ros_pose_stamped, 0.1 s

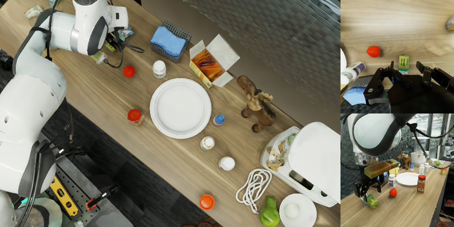R 606 277 63, 0 0 -100, -10 99 0, 73. Camera 451 -186 1212, 11 11 -99, 72 -69 0
pose: {position: {x: 0.6063, y: 0.2767, z: 0.0627}, orientation: {x: -0.052, y: 0.999, z: -0.001, w: 0.001}}
gripper: {position: 0.0733}

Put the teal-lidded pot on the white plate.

pose: {position: {x: 0.6070, y: 0.2762, z: 0.0581}, orientation: {x: -0.051, y: 0.999, z: -0.001, w: 0.001}}
